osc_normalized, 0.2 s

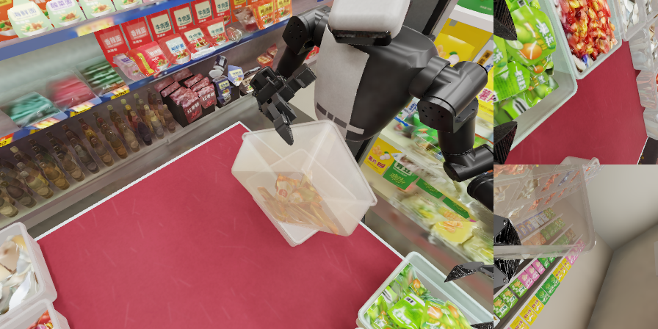R 395 63 490, 55 81 19, 48 -49 72, 4. L 266 545 213, 70 -42 -58, -50 -86 1, 92. Camera 733 300 928, -40 -46 -79, -76 65 0

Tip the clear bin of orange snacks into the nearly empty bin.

[-0.114, -0.011, 0.021, 0.050, -0.141, 0.070, 1.00, 0.000, 0.000, 0.000, 0.000, 0.000, 0.000, -1.00]
